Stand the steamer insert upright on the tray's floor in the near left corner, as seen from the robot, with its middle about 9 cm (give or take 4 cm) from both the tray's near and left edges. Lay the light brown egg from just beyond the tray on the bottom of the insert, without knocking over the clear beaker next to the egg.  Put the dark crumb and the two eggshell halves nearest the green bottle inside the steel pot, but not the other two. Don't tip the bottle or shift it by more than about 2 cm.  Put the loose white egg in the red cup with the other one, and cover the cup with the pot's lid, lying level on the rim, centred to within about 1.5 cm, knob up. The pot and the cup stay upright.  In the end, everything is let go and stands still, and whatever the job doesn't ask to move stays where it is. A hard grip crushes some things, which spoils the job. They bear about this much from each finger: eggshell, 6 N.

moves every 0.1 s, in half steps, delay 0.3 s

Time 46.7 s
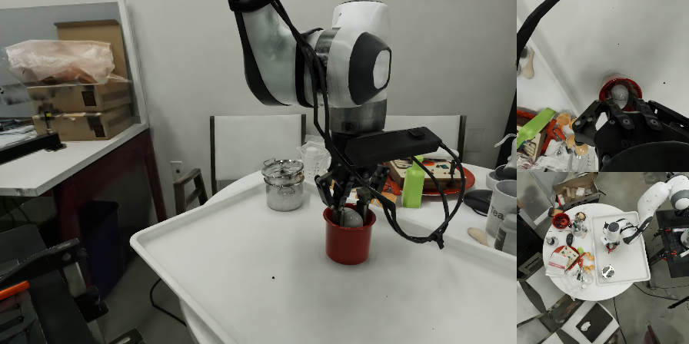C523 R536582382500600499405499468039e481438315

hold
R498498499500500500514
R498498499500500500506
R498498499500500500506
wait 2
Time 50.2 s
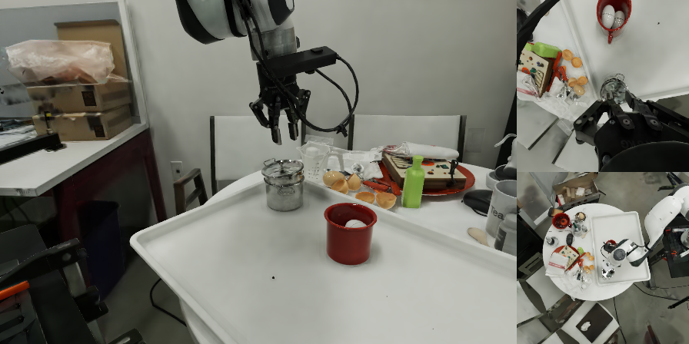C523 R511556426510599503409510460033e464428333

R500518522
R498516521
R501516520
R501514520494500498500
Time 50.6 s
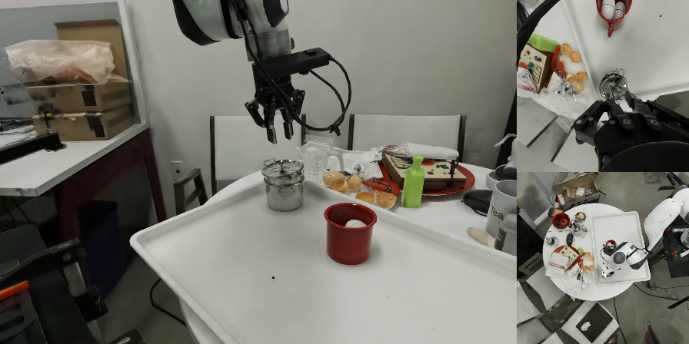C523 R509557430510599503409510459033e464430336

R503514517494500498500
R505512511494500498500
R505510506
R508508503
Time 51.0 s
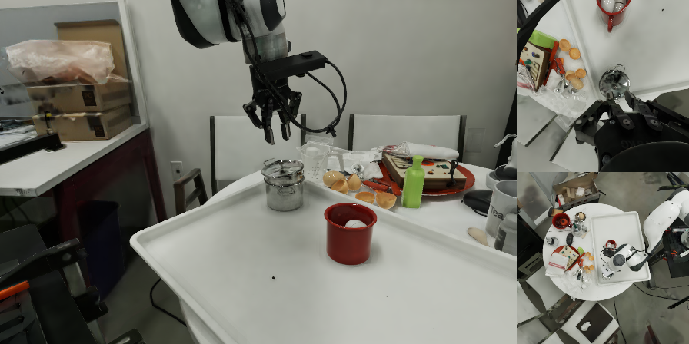C523 R507559433510599503409511459033e464431338

R509508501
R507506500
R506506502
R503506502
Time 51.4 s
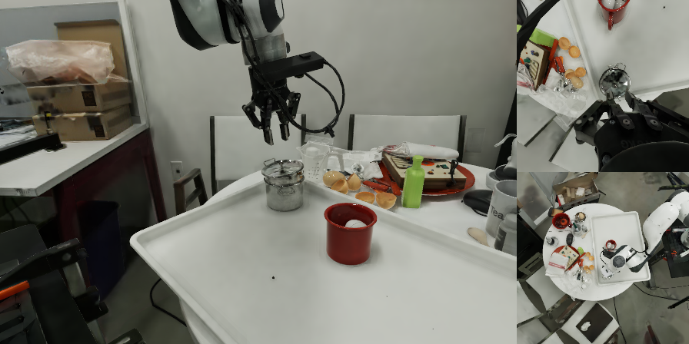C523 R507559434510599503409511459033e463432339

R502504501
hold
hold
hold
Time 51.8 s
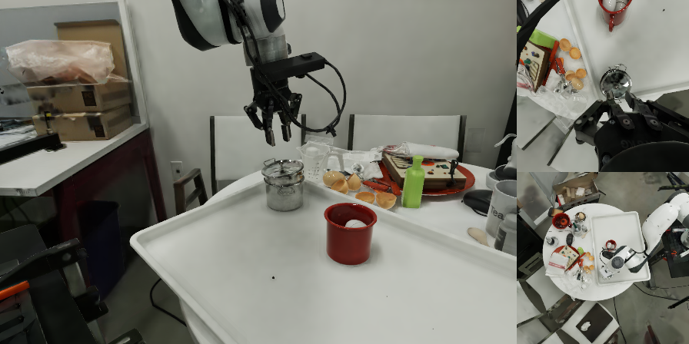C523 R508560434511599501409510459033e463433339

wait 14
R499520497
R501536496
R502540497
R503548499
R503550507
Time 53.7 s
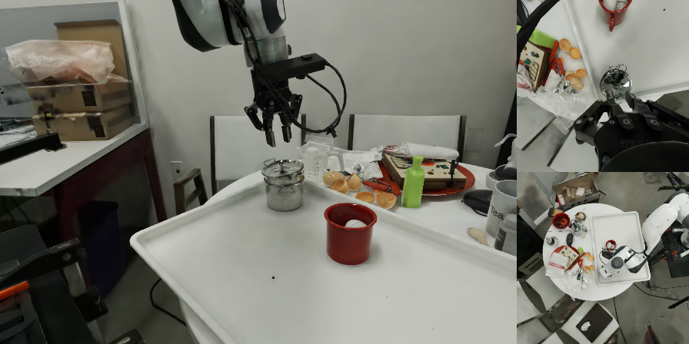C523 R508561434511599500409510459033e464434340

R504548512
R504544515
R505536518506500499500
R508532520506500499500
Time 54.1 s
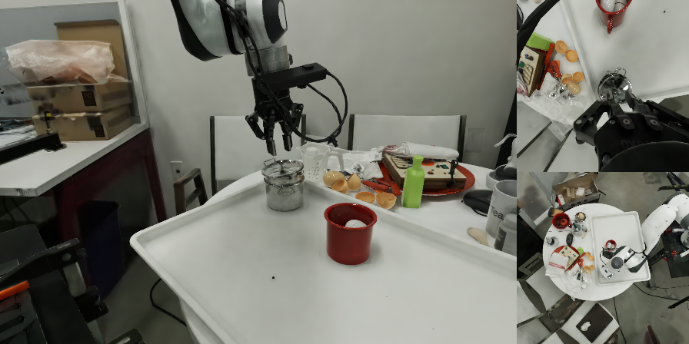C523 R508565432511599499409509459033e464436340

R508530520506500499500
R510530521
R510532521
R508528520
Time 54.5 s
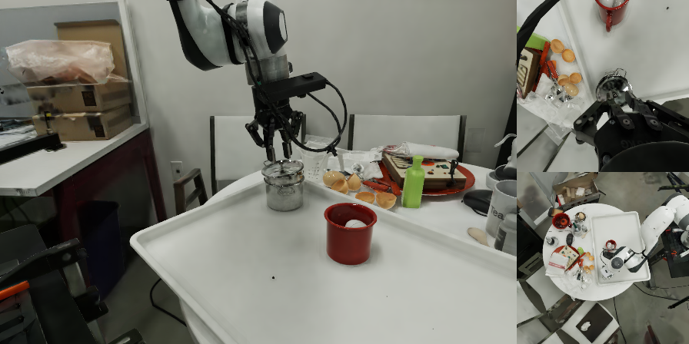C523 R508569431510599499409509459033e465438341

R508522520
R508518520
R508514520
R506514519
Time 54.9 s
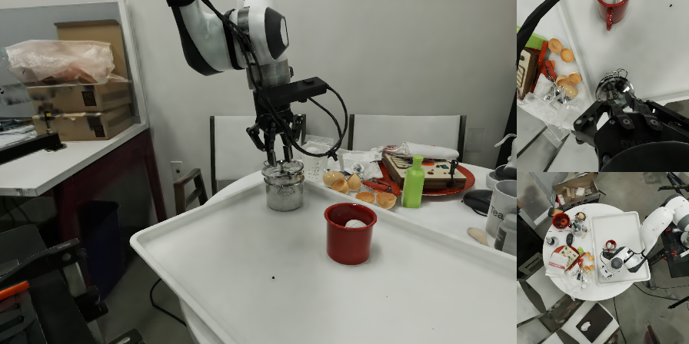C523 R508571431510599499409509459033e466439342

R506514519
R503514517
R504512512
R503506507
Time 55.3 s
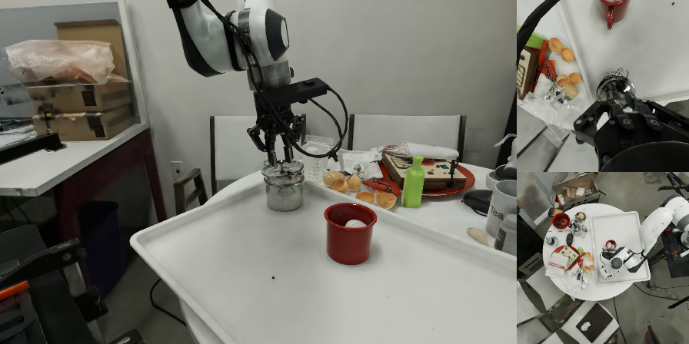C523 R509572432510599500409509459033e466440342

hold
hold
R499496497
R499496497
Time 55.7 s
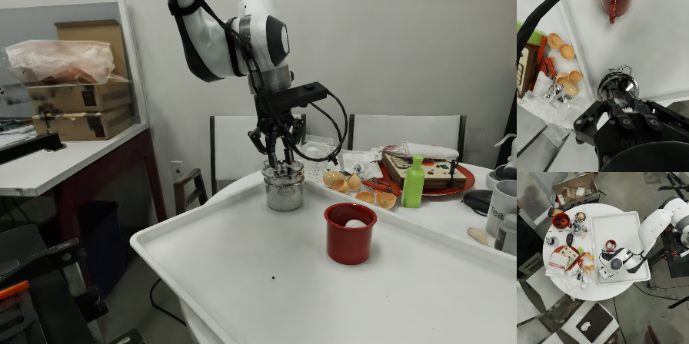C523 R509574434511599501409510459033e466442343

R498498496
R498498496
R498498496
R498498496
R498498496
R498498496
R498498496
R498498496
R498498496
R498498496
R498498496
R498496496
R499496497
R499496497
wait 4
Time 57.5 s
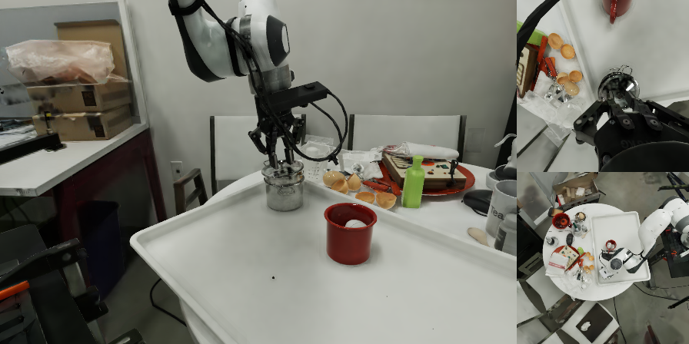C523 R509574434511599501409510459033e466442343

hold
hold
R500500500500500500468
R500500500500500500468
R499500502500500500471
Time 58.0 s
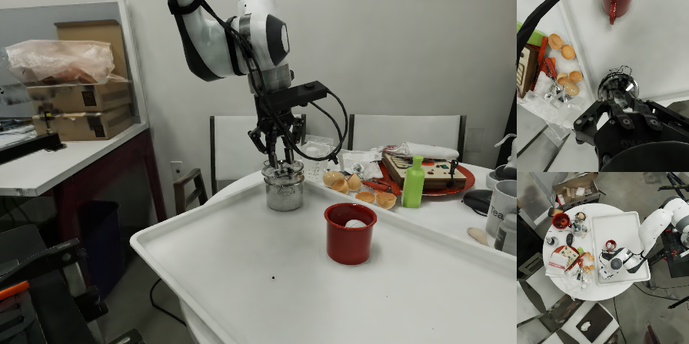C523 R509573434511599501409510459033e466442343

R499500502500500500480
R499500502500500500488
R499500502500500500488
R499500502500500500488
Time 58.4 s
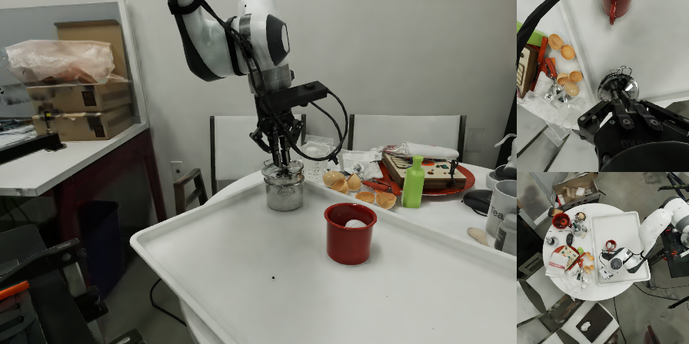C523 R509573434511599501409510459013e466442343

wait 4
R499472497
R497444493
R509436470
R517434444499500504490
R526450419497498508490
R531464405498496511490
R530476402498494513490
